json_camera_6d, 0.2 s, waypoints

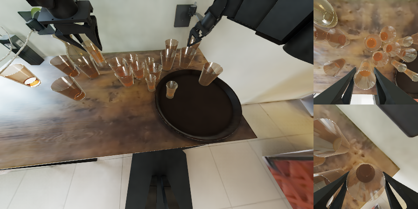R 201 -349 490, -32 23 92, 64 -67 39, 76. L -207 -185 281, -3 28 96, 99 -11 6, 44. Base. Camera 327, 0 -50 -86
{"right": {"position": [0.201, -0.349, 0.490], "rotation": [-0.703, -0.709, -0.062, 0.637, -0.666, 0.387], "gripper": 0.076}, "left": {"position": [-0.207, -0.185, 0.281], "rotation": [-0.124, -0.954, 0.275, 0.992, -0.111, 0.061], "gripper": 0.044}, "base": [0.000, 0.000, 0.000]}

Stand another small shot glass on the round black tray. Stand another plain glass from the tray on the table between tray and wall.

{"right": {"position": [0.200, -0.349, 0.493], "rotation": [-0.696, -0.715, -0.068, 0.644, -0.664, 0.380], "gripper": 0.036}, "left": {"position": [-0.096, -0.179, 0.282], "rotation": [0.154, -0.950, 0.272, 0.987, 0.138, -0.077], "gripper": 0.000}, "base": [0.000, 0.000, 0.000]}
